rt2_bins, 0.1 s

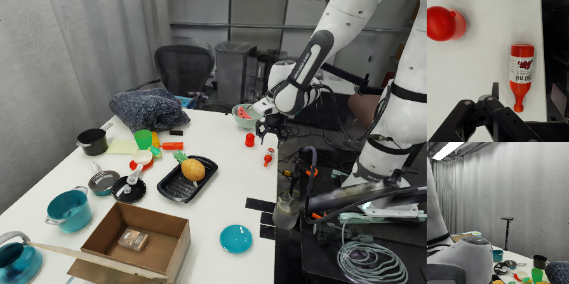R 326 -174 81, 0 -1 -100, -99 12 0, 63. Camera 352 686 686, 20 -79 -58, -97 -25 0

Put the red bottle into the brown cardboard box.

0 128 128 118 128 128 127 72
